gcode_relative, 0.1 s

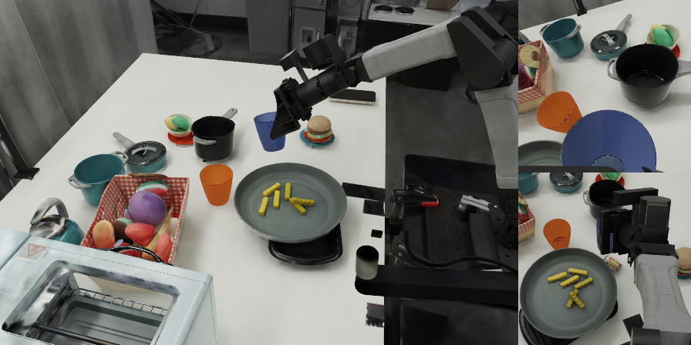R 512 -161 142, 82 13 -55, -1 -97 -25, 65. Camera 346 705 742, 18 -75 -64, -97 -23 -1

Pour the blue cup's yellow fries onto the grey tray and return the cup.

G91 G1 X5.8 Y-10.7 Z-4.2 A-1.5 B-1.3 C0.9 S54.1
